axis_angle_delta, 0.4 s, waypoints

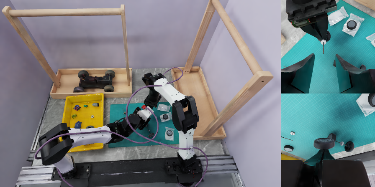R 313 -131 99, -6 4 -100, -55 -83 0, 1. L 254 -94 140, 70 -61 -38, -70 -69 -19, 42. Camera -156 -49 972, 57 -3 -82, -5 -100 1

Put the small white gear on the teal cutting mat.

right position: -0.2 0.1 -0.4; rotation: 0.03 0.86 -0.50 1.7; gripper: 0.0
left position: 0.6 0.0 -0.8; rotation: -0.45 -0.74 -0.50 0.9; gripper: 4.2
